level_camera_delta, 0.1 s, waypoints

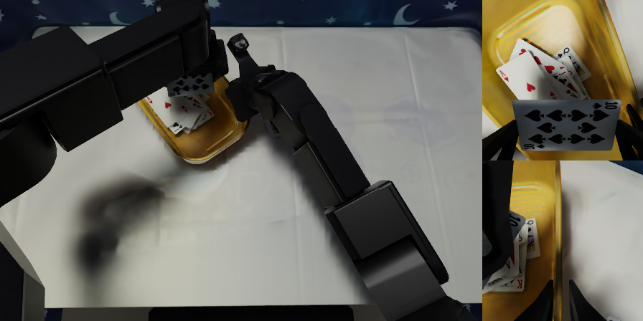R -14 675 376, -47 74 48, 80 13 59, 13. L -96 627 374, -7 100 -3, 98 7 16, 85. Camera 734, 0 95 32, 100 0 0

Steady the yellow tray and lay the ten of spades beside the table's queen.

R500497502500501500499 L493499501501500500495
